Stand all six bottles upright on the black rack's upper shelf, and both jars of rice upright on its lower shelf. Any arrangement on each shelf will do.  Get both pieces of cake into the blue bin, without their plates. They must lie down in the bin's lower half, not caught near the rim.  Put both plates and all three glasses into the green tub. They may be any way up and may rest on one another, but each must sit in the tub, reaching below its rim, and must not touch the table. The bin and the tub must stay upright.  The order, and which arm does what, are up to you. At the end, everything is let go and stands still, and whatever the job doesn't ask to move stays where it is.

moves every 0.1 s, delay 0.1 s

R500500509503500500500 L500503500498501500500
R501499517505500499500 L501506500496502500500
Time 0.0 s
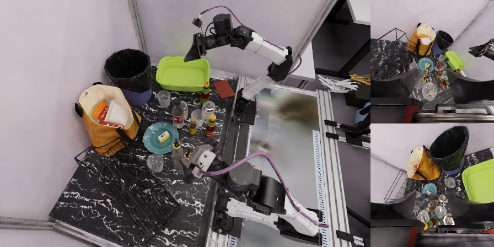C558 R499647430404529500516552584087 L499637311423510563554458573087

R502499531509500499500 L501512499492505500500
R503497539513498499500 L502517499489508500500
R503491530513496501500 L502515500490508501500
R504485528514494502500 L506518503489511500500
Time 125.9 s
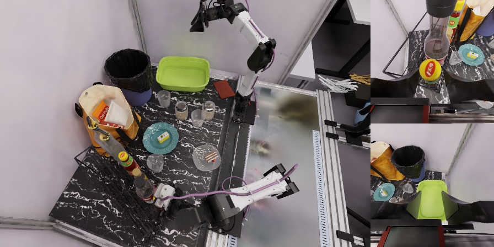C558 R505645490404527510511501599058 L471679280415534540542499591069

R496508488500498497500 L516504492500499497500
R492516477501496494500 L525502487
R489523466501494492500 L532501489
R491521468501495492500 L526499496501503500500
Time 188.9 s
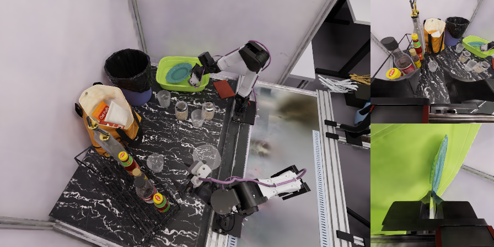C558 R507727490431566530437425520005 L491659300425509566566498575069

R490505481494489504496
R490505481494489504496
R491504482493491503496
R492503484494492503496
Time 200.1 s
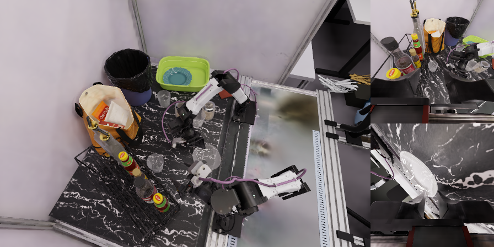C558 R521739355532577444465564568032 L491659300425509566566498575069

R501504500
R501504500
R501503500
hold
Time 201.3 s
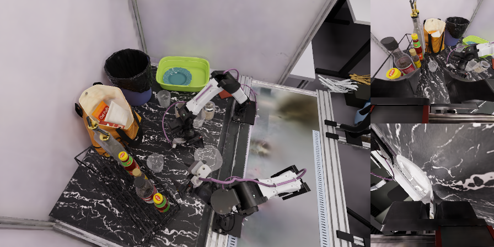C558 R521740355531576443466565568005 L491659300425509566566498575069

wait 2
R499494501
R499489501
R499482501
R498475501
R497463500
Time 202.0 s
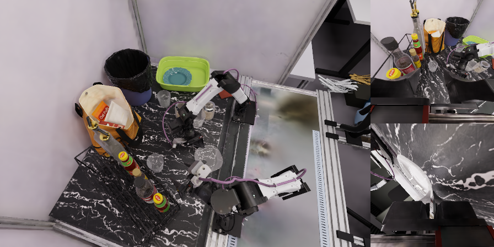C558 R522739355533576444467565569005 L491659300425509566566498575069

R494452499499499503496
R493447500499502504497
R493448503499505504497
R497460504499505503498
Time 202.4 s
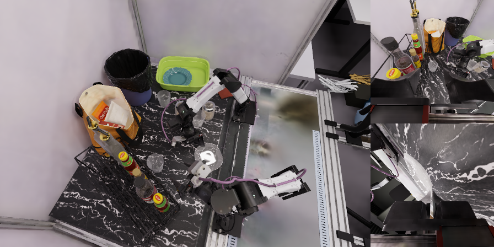C558 R521729355531577444466564569004 L491659300425509566566498575069

R497470503499504502498
R496479501499503501498
R495483501
R494483501498502502498
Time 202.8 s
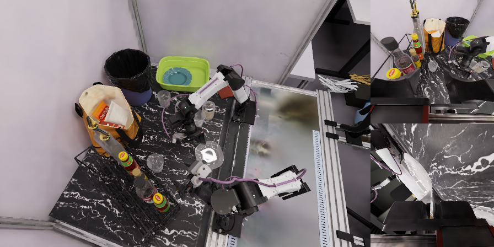C558 R522727356531577444467564570004 L491659300425509566566498575069

R494483500498502502498
R494485500498502503498
R495487500498502502498
R496491500
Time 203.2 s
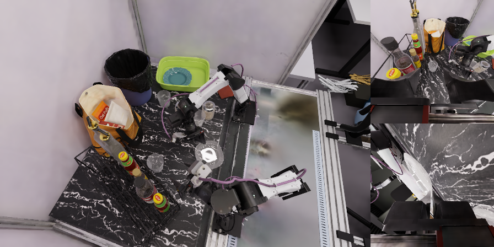C558 R521724356529577443467564569004 L491659300425509566566498575069

R498496500
hold
R501502499
R501502499
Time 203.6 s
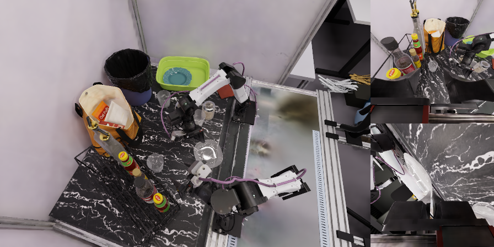C558 R520723356528577442468564569004 L491659300425509566566498575069

R501502499
R501502499
R501502499
R501502499
R501502499
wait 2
R499497505500503500498
R498493511501506500498
R494485521501511499498
R493477530502516500498
R490469540503520500498
R490466545503523500498
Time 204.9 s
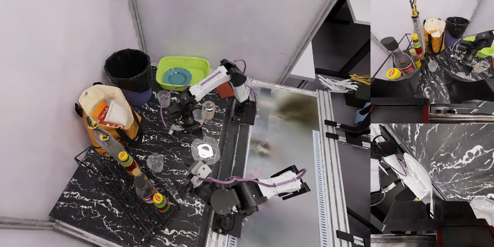C558 R517718363520577439477564573004 L491659300425509566566498575069

R492470547504523500498
R494477547505523499498
R498485538506518498498
R497489538506518497498
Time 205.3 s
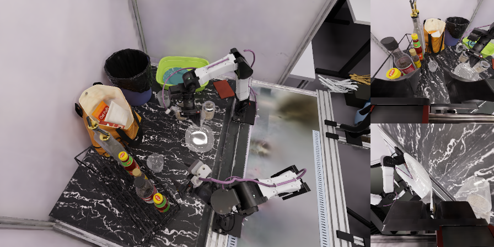C558 R513706377503577436496564577004 L491659300425509566566498575069

R497490540507518498498
R498492538506516498498
R497492542507518499498
R498492543507518499498
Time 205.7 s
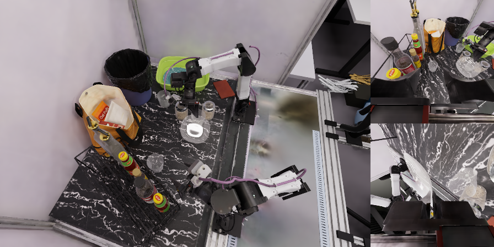C558 R511702386494578437508563577004 L491659300425509566566498575069

R499496538507516498498
R499497542507518498498
R499498543507519498498
R500500538506516499498
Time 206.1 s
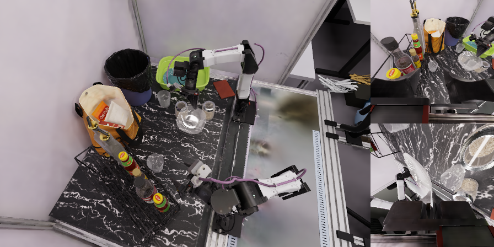C558 R509699397484579441523561576004 L491659300425509566566498575069

R499501543507518499498
R499502544507518499498
R499503538507516498498
R499504542507518498498
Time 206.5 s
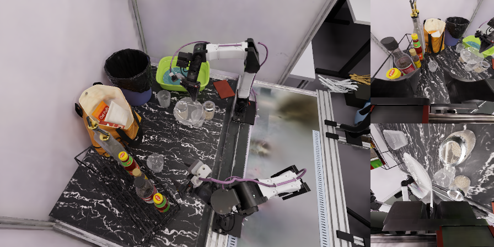C558 R508697410473581447536559572004 L491659300425509566566498575069

R499505543507519498498
R499505538507516499498
R498505543507518499498
R497506545508518499498
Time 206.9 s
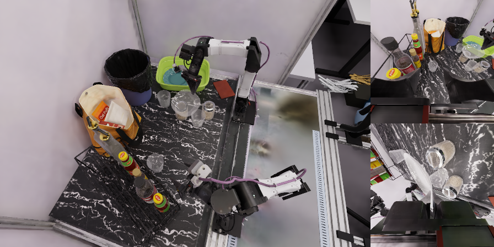C558 R508697420466582454549557566004 L491659300425509566566498575069

R497506540507517499498
R495507545508518500498
R493507547508519500498
R493507543508517501498
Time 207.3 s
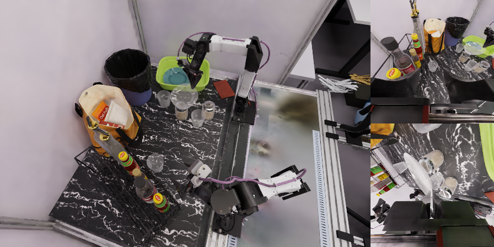C558 R507697433460584463562554556004 L491659300425509566566498575069

R493508547508518500498
R491509549509519500498
R491509545508517500498
R490510551508519499498
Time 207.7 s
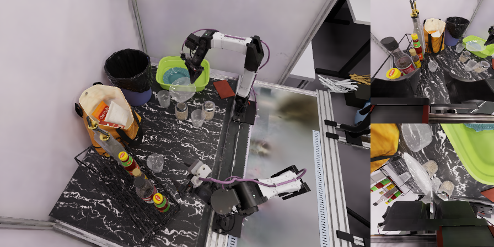C558 R507698442455585472570553548004 L491659300425509566566498575069

R488512553508519499498
R488512551508518499498
R486511555509519500498
R485509557510520500498
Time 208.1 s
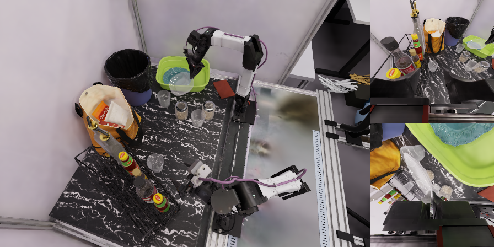C558 R506701453453586480579550536004 L491659300425509566566498575069

R485508554510518501498
R485511557510519500498
R485513558510520500498
R486512556510519499498
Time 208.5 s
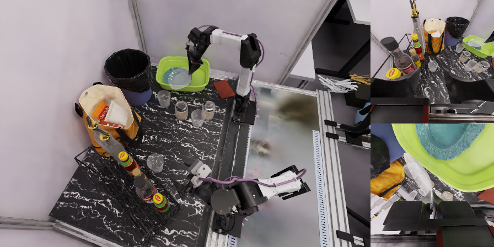C558 R504704465452587490584549523004 L491659300425509566566498575069

R485516558511520499498
R485519558511521498498
R487516550511518499498
R488521547512517498498
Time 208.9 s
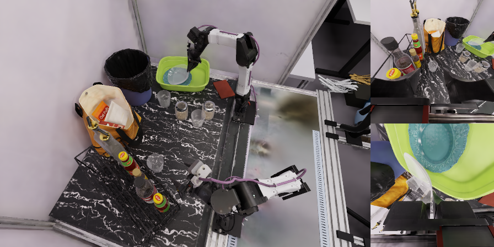C558 R502710476454589500589545510004 L491659300425509566566498575069

R489525544512516497498
R491534538512513496498
R494541531510510495498
R497540523509508495498
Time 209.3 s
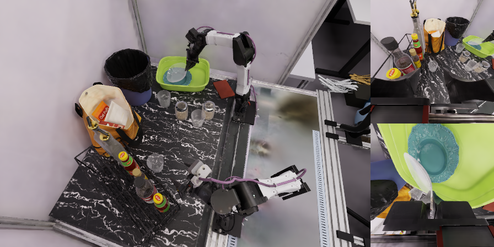C558 R499716483457590509590543503004 L491659300425509566566498575069

R498534519508506496498
R497528519509505498498
R496524518509504499498
R497523516508503499498
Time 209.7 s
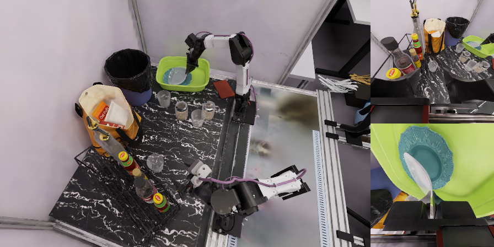C558 R500723484459591511591541500004 L491659300425509566566498575069

R497522515507503499498
R499522514507502498498
R500524512506502497498
R502526510505502496498
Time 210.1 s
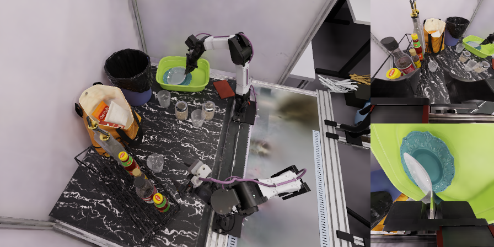C558 R498725486456589514590544501004 L491659300425509566566498575069

R504528509504502495498
R506527508504502494498
R507525507503502494498
R508524506503502493498
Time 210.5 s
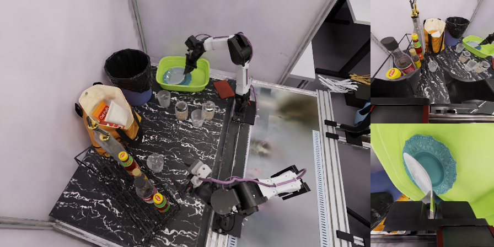C558 R497726486454588515589546501004 L491659300425509566566498575069

R509524505503502493498
R509524505503502493498
R509524505503502493498
R509522505502502492498
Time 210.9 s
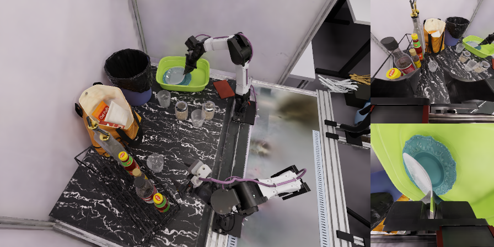C558 R497727487454587515588547501004 L491659300425509566566498575069

R509519505502502492497
R509513504502501493497
R507506502503501495496
R507504502502501496496
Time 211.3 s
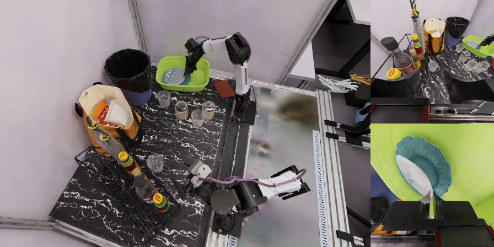C558 R498731487457589516590543500005 L491659300425509566566498575069

R505502501502500497496
R502500500
R501499499
R501498498
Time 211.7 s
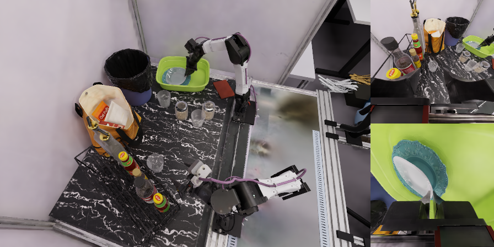C558 R499732488460590518591541500006 L491659300425509566566498575069

R500498498
R500498497
R500498498
R500498497
R500498497
R500498497
R499498498
R499498498499499500525
R499498498500499501525
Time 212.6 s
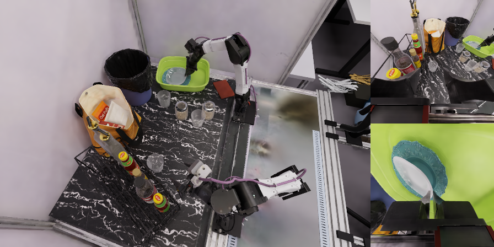C558 R500732488461590518592539501007 L491659300425509566566498575069

R497497499500500502522
R491494503501501505500
R490492506501501505500
R490492506501501505500
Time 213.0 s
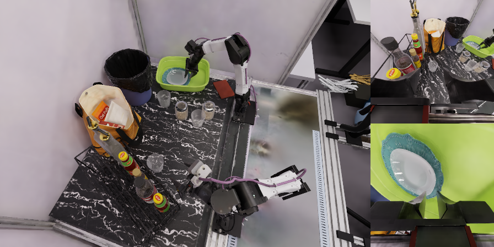C558 R502734486464592516593536501029 L491659300425509566566498575069

R490492506501501505500
R494485506501501505500
R498478505501501504500
R504468504501501503500
R510459504501502503500
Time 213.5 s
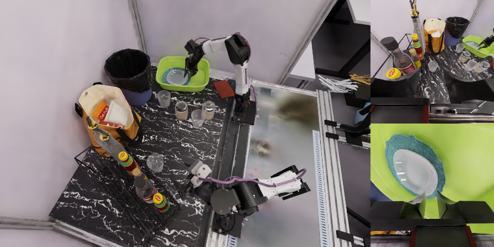C558 R500732487462591516592538502029 L491659300425509566566498575069

R510457498502500501500
R509459493503499500500
R502466482504496496500
R497471472504494493500
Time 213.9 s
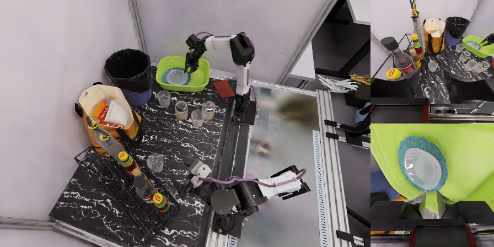C558 R501722486460590518592540503029 L491659300425509566566498575069

R489474462505491491500
R486475459506490490500
R488476462506492490500
R490478465507494490500
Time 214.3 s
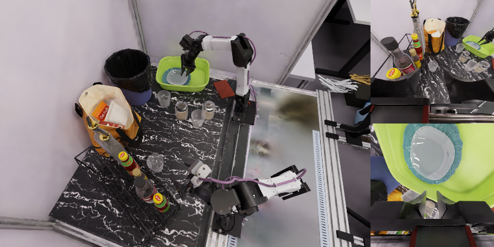C558 R494716473463591517592534518029 L491659300425509566566498575069

R490482466507495490500
R490487465507495489500
R496493478505498490500
R495499479505498489500
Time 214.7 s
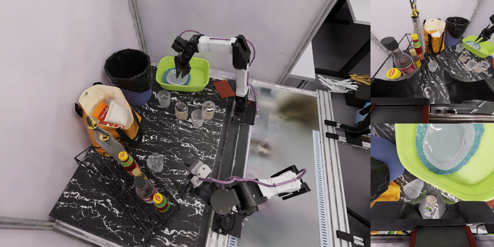C558 R486709460465592520591528530029 L491659300425509566566498575069

R495502478506498488500
R489500471508496488500
R492499475506496491500
R495502478506497491500
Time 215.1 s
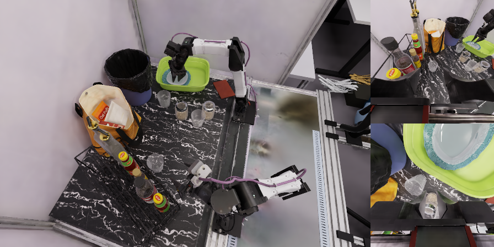C558 R480708450469593522590521538029 L491659300425509566566498575069

R499505485506499491500
R497505486507499491500
R496506483507498492500
R500504489505499493500
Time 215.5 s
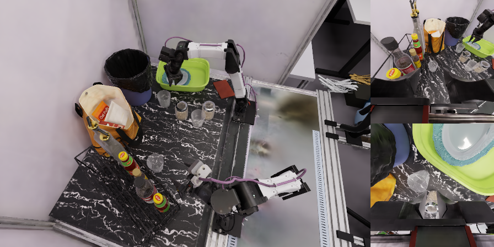C558 R477709444472593524589515544029 L491659300425509566566498575069

R502503495505500494500
R503503499505501494500
R503503498505501494500
R502504495505501494500
